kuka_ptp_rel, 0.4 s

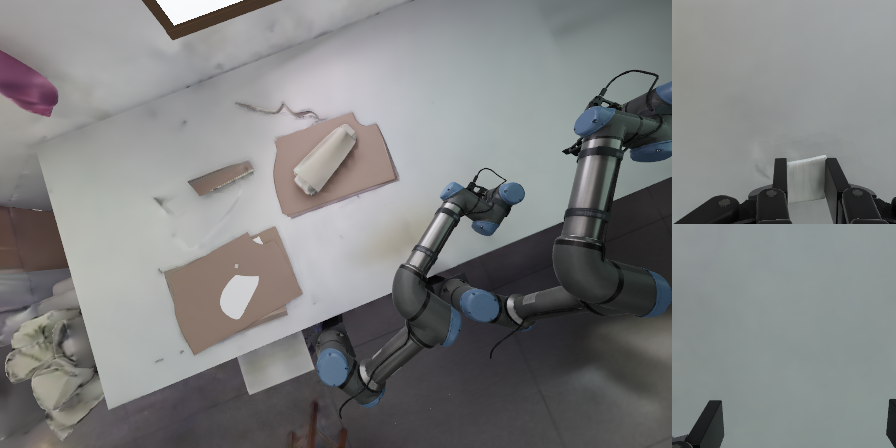R joints -127 -112 -66 -92 90 -73, 440 -799 316, 0 0 -100, 57 -82 0, 88. L joints -147 -151 -38 -82 90 -98, 352 -493 57, 0 1 -100, 65 -76 0, 23. Camera 409 122 1238, 8 -3 -100, -37 -93 0

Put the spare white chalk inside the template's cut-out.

L: PTP_REL {A1 3.62, A2 12.94, A3 -16.42, A4 3.48, A5 0.00, A6 3.63}
L: GRIP(0.0)
